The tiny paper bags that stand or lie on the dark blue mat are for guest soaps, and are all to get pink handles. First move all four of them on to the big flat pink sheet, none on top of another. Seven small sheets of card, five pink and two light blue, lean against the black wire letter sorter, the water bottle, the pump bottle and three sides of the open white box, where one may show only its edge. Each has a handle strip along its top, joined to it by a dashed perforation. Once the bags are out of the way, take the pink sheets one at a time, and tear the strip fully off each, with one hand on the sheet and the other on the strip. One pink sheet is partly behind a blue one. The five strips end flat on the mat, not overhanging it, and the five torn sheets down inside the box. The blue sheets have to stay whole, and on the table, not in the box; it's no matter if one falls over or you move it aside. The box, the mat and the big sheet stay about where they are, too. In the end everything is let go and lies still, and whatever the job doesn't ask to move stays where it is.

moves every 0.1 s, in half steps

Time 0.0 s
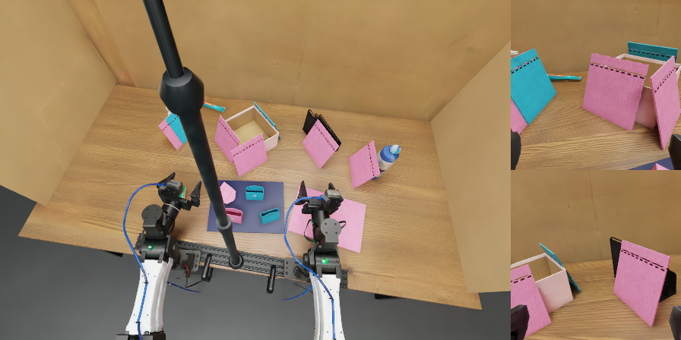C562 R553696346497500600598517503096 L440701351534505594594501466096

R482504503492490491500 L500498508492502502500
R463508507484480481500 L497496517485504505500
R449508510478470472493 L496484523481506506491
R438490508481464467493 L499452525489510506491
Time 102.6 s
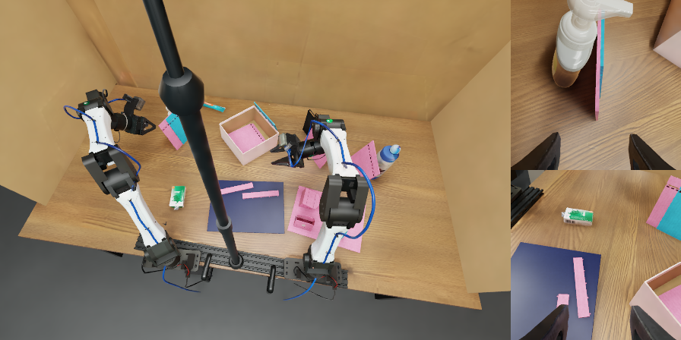C562 R515692366412547498492490599043 L397705412555571543581467451044

hold
hold
L510512510
L524524518500502500500
L527524511
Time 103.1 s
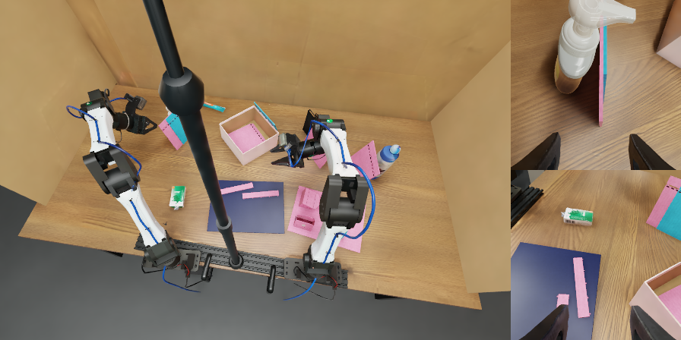C562 R515692366412547498492490599043 L399706414555571544580469450044

L527526511495502497490
L519528515495500497490
L519532515495498495495
L518530511493498495500
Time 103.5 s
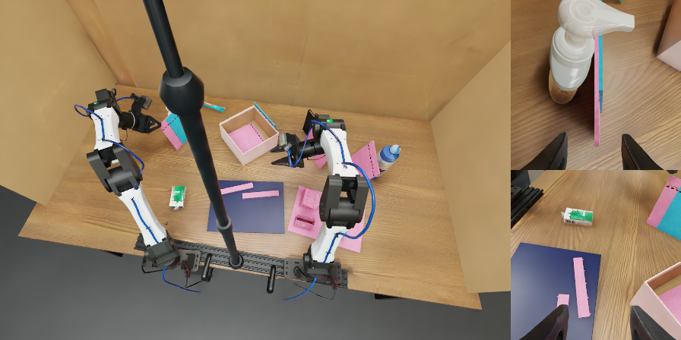C562 R515692366412547498492490599043 L402709417556570544580469448035

L518526507493498495489
L514522507495498497489
L514522507495498497495
L514524507493498497500
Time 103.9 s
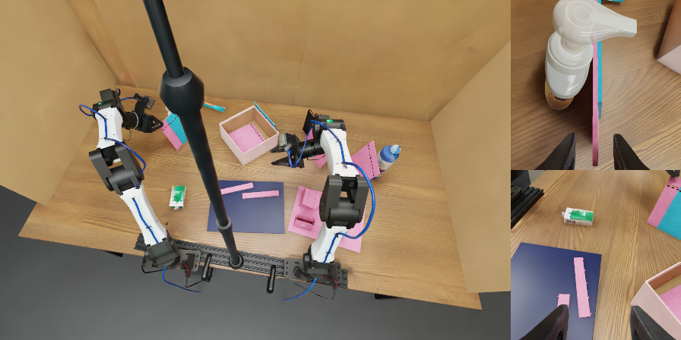C562 R515692366412547497492490599043 L404711419556570544580468449025

L514524507493498497500
L511522506
L507516503
L504514499
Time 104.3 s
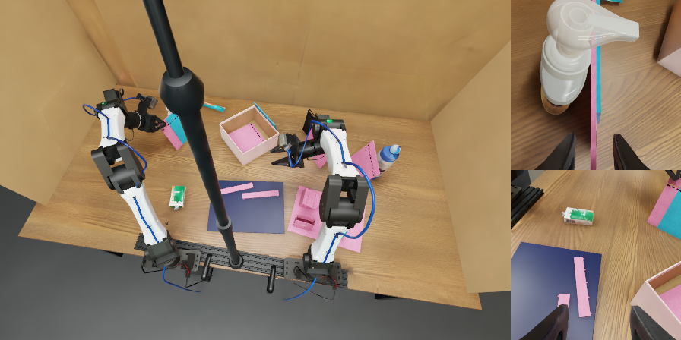C562 R515692366412547497492490599043 L405712420557570544579467449025

L502514498
L502514498
L502512498
L502512498
L502512498
L500510498
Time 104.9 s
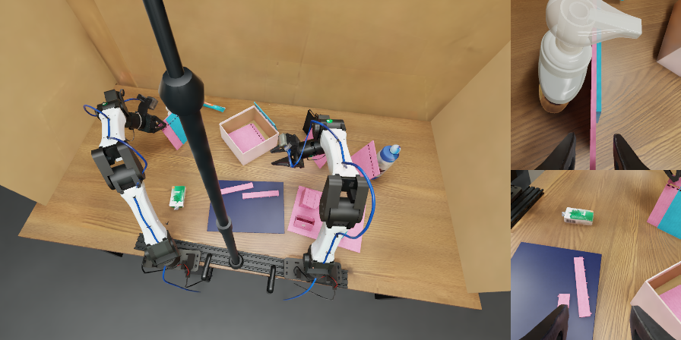C562 R515692366412547497492490599043 L406713420557570543579466450025

L500506498
hold
hold
hold
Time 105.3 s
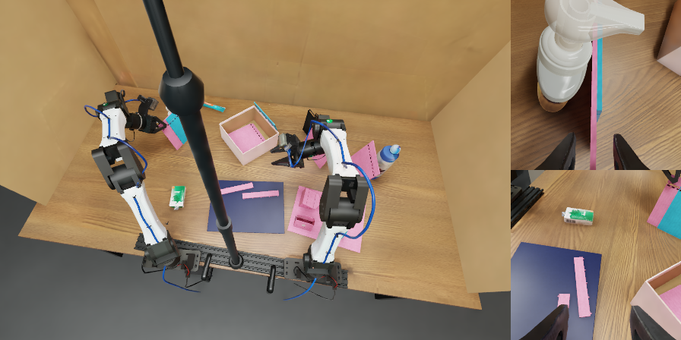C562 R515692366412547497492490599043 L406714419557570542579465450025

hold
L498498500500500502475
L498496500500500502475
L498496500500500502494
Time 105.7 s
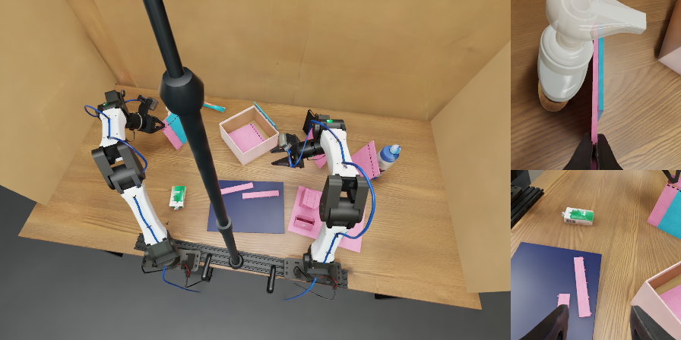C562 R515692366412547497492490599043 L406714419557570542580466450004

L500496500
L496490501
L494486499498502502500
L482482483
L470482473501502506497
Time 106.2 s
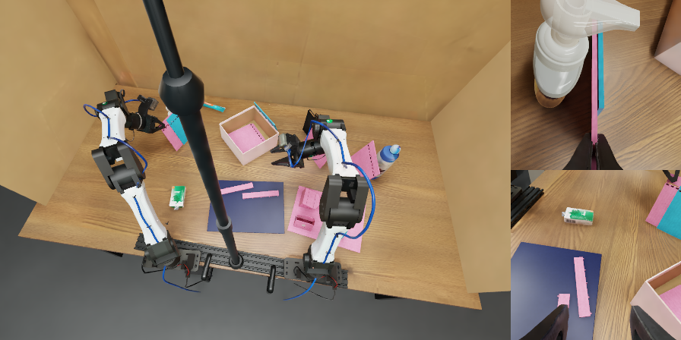C562 R515692366412547497492490599043 L406713418558571541579464450004

L456482454499504506497
L446478433497502507497
L434472425502502508497
L436464423504502511497
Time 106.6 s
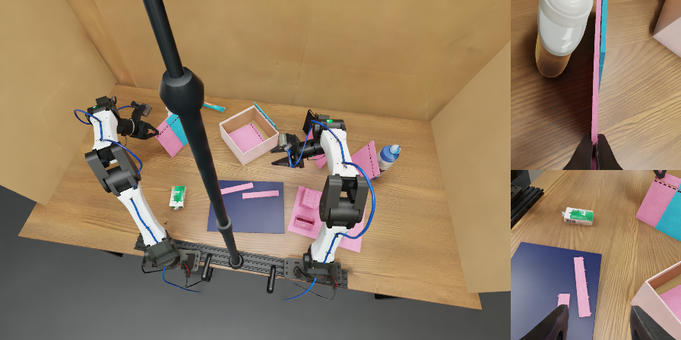C562 R515692366412547497492490599043 L399714409558573536579461452004

L439456427510504510497
L441450428512504508497
L447444429515504505497
L453440430519506504497
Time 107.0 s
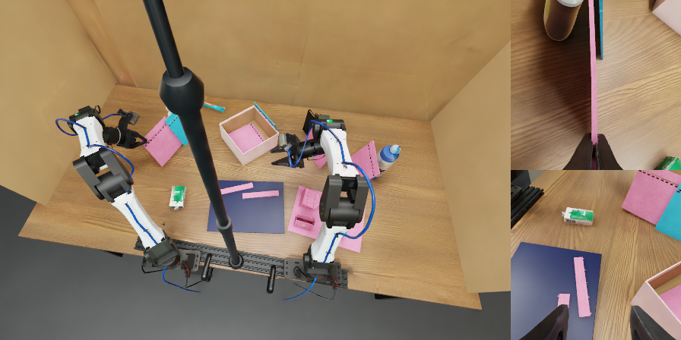C562 R515692366412547497492490599043 L391712397558574535579461453004

L489434433526516499497
L518430437534524495497
L552434451539530492497
L568438462541532492497
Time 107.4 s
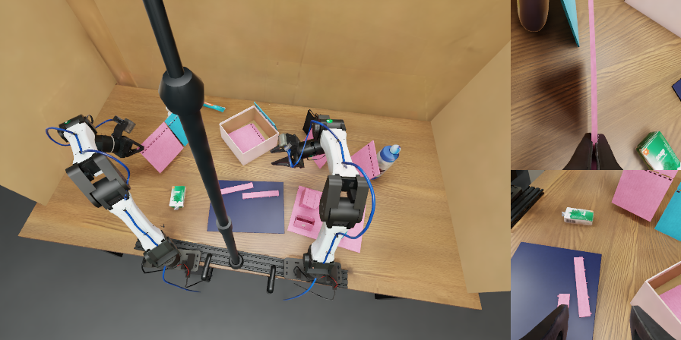C562 R515692366412547497492490599043 L394708387564569535572463442004

L575444469541532492497
L580448472541530492497
L589450476541530492497
L591452478539530492497
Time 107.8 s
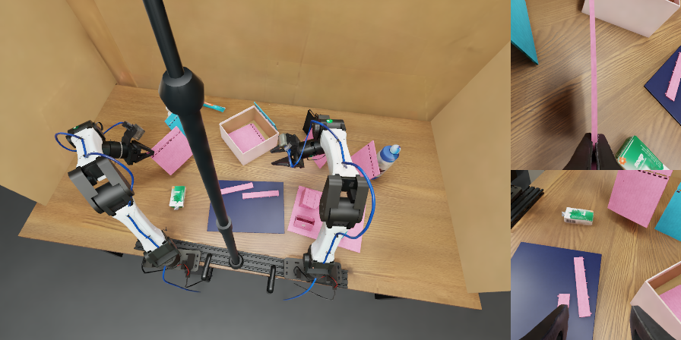C562 R515692366412547497492490599043 L406705381572562532561467428004

L590454480541530490497
L588458479539528490497
L586460479539528490497
L586460479539526490497
